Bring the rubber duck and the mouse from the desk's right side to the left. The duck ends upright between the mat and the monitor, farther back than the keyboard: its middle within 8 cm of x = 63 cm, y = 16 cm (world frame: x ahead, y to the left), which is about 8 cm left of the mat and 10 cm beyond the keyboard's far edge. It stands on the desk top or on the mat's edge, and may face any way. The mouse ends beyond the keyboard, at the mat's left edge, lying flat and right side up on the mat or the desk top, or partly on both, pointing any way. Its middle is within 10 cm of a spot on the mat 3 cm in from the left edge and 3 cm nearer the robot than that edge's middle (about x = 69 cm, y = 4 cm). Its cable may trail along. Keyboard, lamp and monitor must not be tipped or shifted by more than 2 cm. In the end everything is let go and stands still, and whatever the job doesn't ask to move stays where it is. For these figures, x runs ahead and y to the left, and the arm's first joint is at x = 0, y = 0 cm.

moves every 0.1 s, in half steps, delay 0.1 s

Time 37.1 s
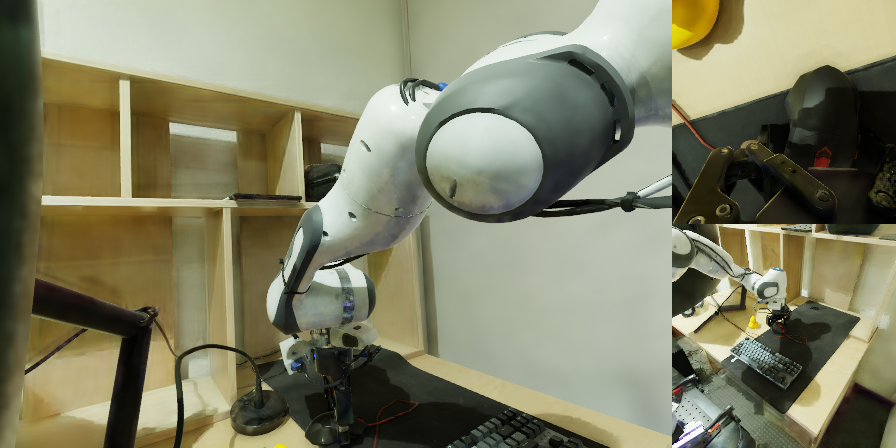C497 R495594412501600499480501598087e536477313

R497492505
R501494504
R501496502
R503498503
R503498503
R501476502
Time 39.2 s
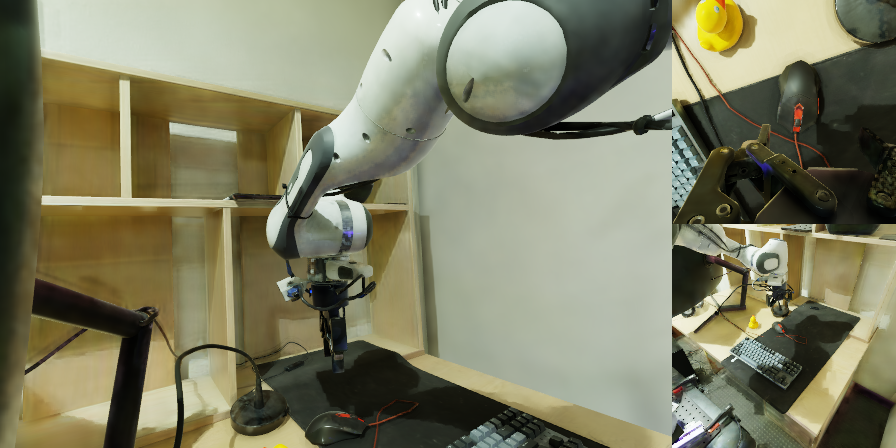C497 R494564414500600500480500598087e542462309

R502494492
R501494496
R502496500
hold
hold
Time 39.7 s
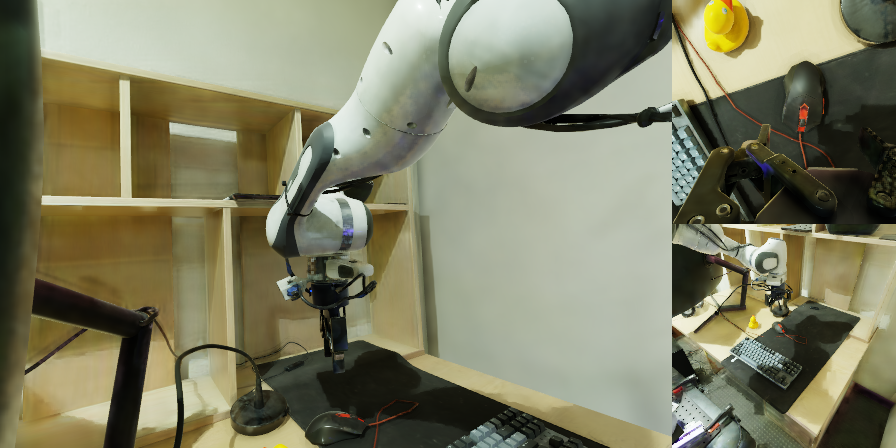C497 R494563412500600500480500598087e542461308

hold
hold
hold
hold
hold
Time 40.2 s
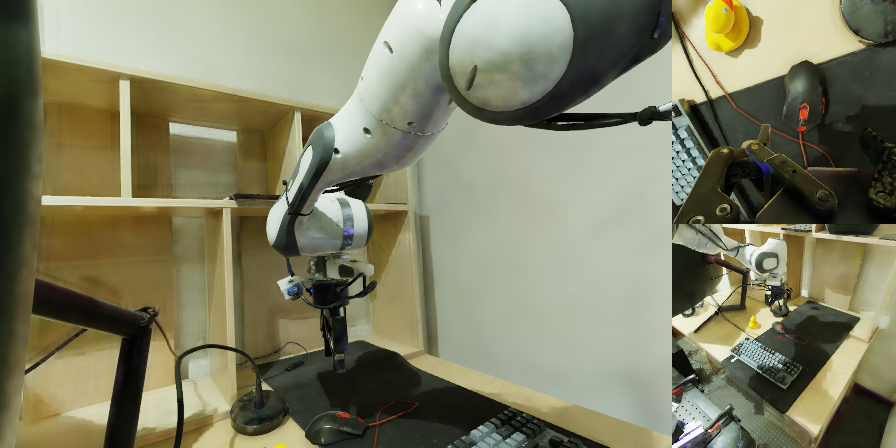C497 R494563412500600500480500598087e542461308

hold
hold
hold
hold
hold
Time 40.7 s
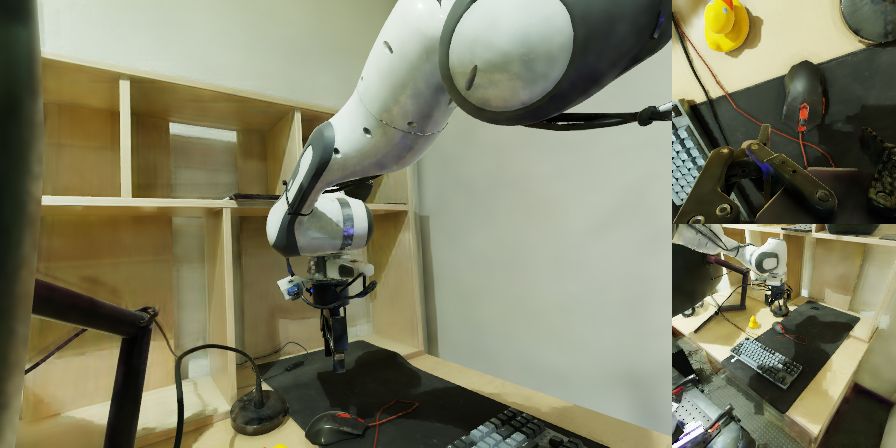C497 R494563412500600500480500598087e542461308

hold
hold
hold
hold
hold
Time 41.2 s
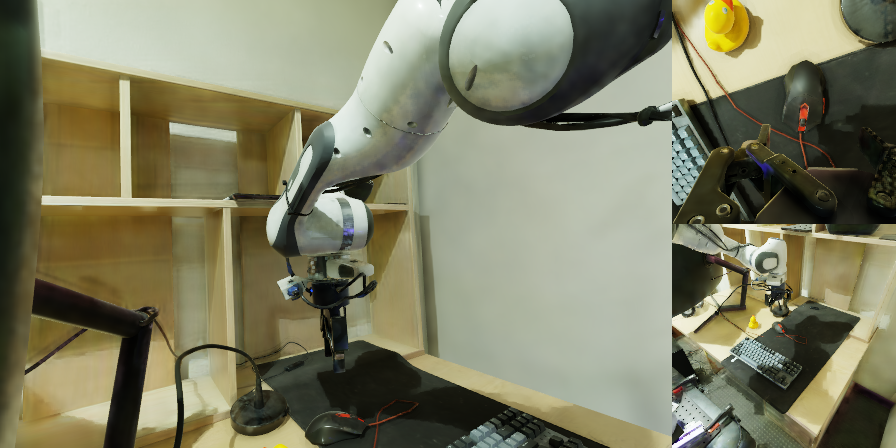C497 R494563412500600500480500598087e542461308

done
